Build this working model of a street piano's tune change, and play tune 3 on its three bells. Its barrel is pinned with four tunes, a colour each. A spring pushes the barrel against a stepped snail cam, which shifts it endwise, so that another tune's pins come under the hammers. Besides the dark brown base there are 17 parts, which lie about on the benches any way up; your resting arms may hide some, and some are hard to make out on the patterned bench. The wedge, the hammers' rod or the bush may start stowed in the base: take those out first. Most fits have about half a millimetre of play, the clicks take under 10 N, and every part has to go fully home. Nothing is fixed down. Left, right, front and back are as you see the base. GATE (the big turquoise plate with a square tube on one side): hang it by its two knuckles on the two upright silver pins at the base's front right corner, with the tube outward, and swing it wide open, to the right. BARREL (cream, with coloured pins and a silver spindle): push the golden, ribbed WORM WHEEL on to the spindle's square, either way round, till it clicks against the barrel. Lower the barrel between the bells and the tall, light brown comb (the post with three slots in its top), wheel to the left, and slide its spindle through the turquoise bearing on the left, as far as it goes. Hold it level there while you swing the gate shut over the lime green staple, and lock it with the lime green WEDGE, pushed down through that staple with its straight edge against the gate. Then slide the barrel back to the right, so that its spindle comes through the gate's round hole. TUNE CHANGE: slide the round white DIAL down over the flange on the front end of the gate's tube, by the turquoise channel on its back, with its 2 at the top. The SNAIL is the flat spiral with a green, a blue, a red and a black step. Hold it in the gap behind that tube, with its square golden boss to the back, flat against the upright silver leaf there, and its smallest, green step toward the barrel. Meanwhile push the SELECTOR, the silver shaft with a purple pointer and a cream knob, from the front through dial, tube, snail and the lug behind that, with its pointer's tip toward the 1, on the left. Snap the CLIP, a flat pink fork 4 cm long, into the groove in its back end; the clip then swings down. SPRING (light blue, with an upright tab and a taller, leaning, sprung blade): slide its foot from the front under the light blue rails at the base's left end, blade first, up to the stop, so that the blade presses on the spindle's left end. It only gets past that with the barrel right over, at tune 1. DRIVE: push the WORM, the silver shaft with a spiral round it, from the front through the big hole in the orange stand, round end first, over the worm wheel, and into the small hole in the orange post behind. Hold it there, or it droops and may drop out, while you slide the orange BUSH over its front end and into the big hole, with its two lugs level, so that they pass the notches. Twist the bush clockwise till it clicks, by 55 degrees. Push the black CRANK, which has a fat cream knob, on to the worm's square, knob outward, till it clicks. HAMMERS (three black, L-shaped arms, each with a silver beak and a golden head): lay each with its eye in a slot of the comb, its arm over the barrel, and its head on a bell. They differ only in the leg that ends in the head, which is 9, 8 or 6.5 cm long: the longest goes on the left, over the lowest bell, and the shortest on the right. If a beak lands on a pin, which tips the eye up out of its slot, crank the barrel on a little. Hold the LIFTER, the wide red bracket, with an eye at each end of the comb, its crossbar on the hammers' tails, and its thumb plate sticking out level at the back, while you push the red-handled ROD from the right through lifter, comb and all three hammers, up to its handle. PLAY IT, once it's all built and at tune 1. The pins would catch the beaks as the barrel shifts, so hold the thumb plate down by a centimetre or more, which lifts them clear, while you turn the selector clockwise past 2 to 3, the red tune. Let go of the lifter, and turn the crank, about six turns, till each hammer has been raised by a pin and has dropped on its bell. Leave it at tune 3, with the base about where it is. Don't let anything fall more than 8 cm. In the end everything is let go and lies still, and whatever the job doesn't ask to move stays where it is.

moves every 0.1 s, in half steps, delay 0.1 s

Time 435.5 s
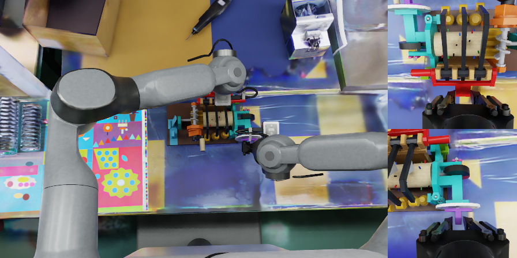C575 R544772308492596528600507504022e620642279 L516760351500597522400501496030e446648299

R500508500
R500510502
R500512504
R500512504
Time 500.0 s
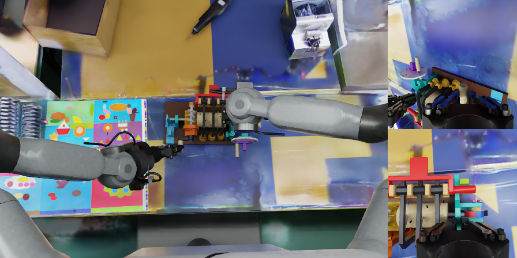C575 R531767327499598518600501498010e608651287 L490764304555577533419558501015e396637278

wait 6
L506518500
L510532500
L520534501
L526530501
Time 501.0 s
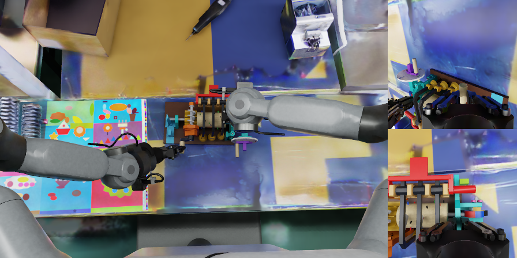C575 R531767327499598518600501498010e608651287 L492768304555577533419558501015e398640280

L532520499
L536512500
L538502500e535506526
L540494500e535498524
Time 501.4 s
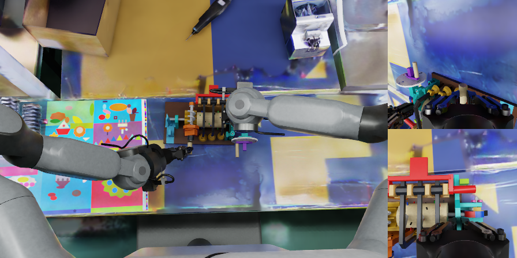C575 R531767327499598518600501498010e608651287 L499771304555577533419558500015e403644283

L538482498
L538472498
L538458498
L534450498
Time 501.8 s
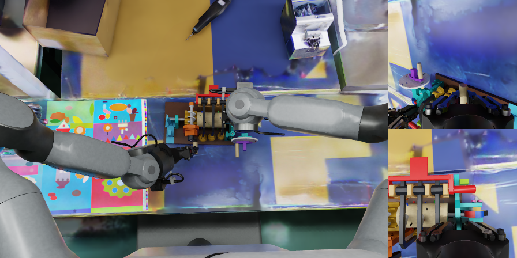C575 R531767327499598518600501498010e608651287 L502770304553579533417556499015e407643286

L526442501502504494490
L526434503502504492490
R500506492 L516436499502504492490
R501510488 L508440496502504492490
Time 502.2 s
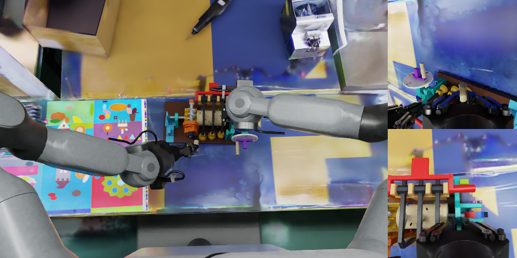C575 R531766329499598519600501498010e608650287 L502763305552579532417555499015e406638286

R502508490 L500500500500500500490
R502506492 L500500500
L506502494
L510486502
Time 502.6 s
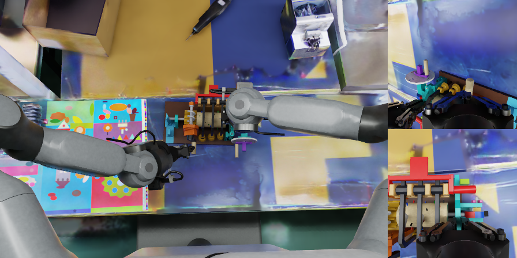C575 R531767327499598518600502498010e608651287 L500763304551580532416554498000e405637285

L512490503
L512490503
L508494500502504494536
L504496498502504492536
L496504498502502496527
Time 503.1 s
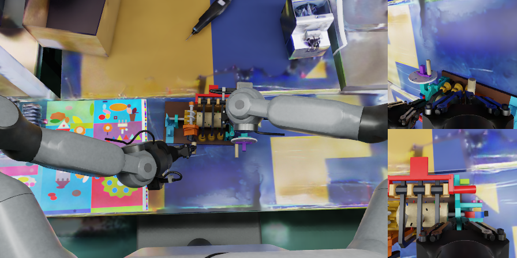C575 R531767327499598518600502498010e608651287 L501762304553579532417556499017e404637285

L498506496502502496509
L500502498
L498504500502500496500
L502502498502502494500
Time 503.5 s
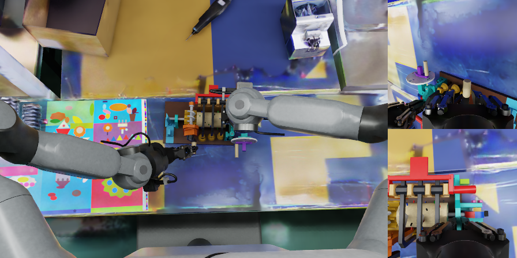C575 R531767327499598518600502498010e608651287 L499764303555577532418558500035e403638284

L500504498
hold
L506496500
L506496498
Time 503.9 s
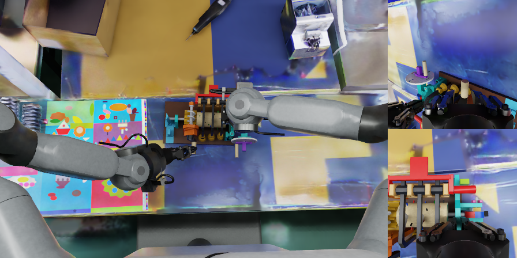C575 R531767327499598518600502498010e608651287 L499764303556576532419559501035e402639283

L506496498
L504498498
L504498498
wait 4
L502508502
L504518504
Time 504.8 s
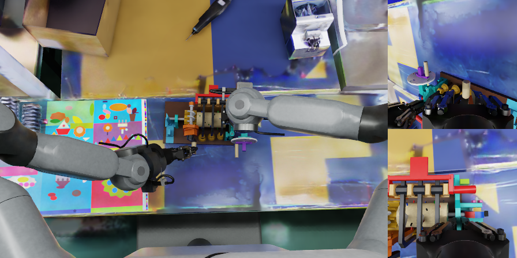C575 R531767327499598518600502498010e608651287 L499764303557576532420559501035e402639283

L502520508
L500512508
L502508506
L504508506
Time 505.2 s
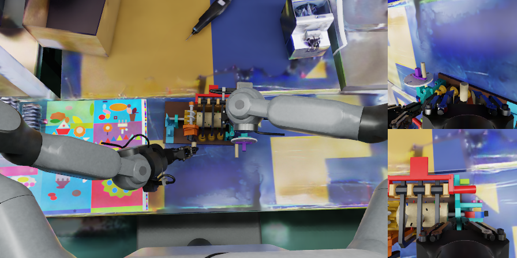C575 R531767327499598518600502498010e608651287 L500767303557576532420559501035e403641284

L504508506
L504510506
L504510506
L504508506
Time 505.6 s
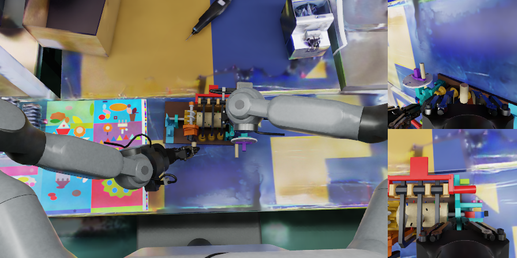C575 R531767327499598518600502498010e608651287 L501769304557576532420559502035e404643285

L502506506
L500502504502500500464
L500500504502500500464
L500502500500500500477
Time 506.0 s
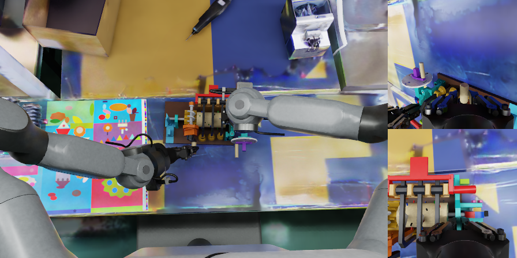C575 R531767327499598518600502498010e608651287 L501770304557576532420560502019e405644285

L498502500500500500486
L498502500500500500486
L498502500500500500486e508496506
Le508496504
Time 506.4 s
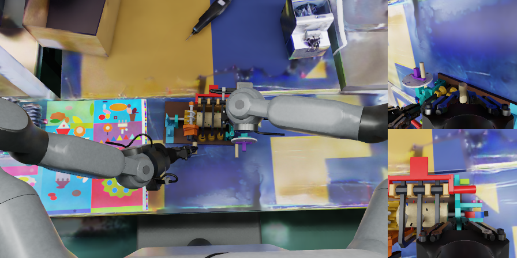C575 R531767327499598518600502498010e608651287 L502770305557575533420560502015e405644285

hold
hold
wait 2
L506498500
L514496501
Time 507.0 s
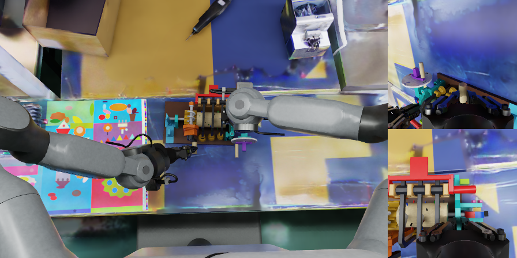C575 R531767327499598518600502498010e608651287 L501770305557576532420560502015e406643286

L514496499
L518488497
L522480497
L520482497
